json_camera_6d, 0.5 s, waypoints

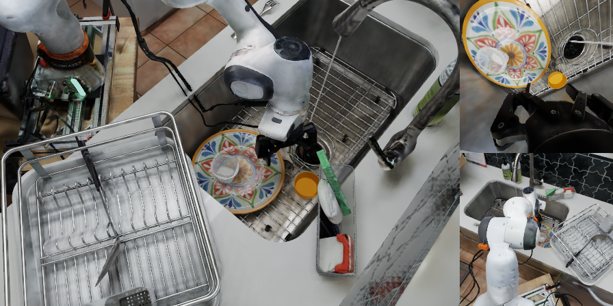R 142 16 983, 8 62 78, 97 -24 9, 88. Camera 777, 1 -47 -88
{"arm": {"position": [0.142, 0.016, 0.983], "rotation": [-0.244, -0.750, 0.615, 0.967, -0.238, 0.094], "gripper": 0.088}}

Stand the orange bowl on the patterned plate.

{"arm": {"position": [0.195, 0.052, 1.015], "rotation": [-0.540, -0.563, 0.626, 0.827, -0.493, 0.271], "gripper": 0.088}}
